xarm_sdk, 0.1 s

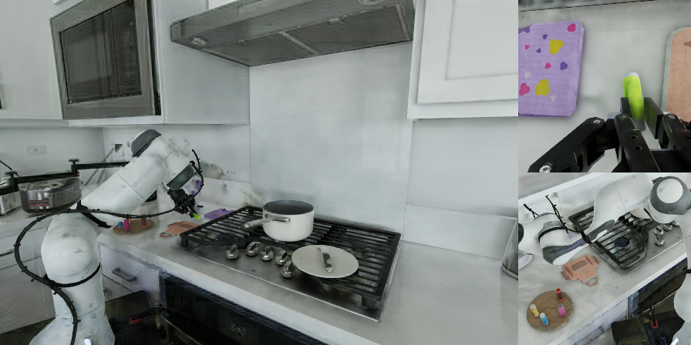R 437 -474 40, -35 -48 -80, -48 83 -28, 17. Camera -811 -56 465, 82 -54 -17, -55 -84 -1
arm.set_servo_cartesian([437.0, -473.8, 40.3, -160.6, -31.7, -160.3])
arm.set_gripper_position(168)

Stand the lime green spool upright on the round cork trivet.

arm.set_servo_cartesian([439.3, -453.3, 52.6, -153.2, -19.6, -165.0])
arm.set_gripper_position(0)
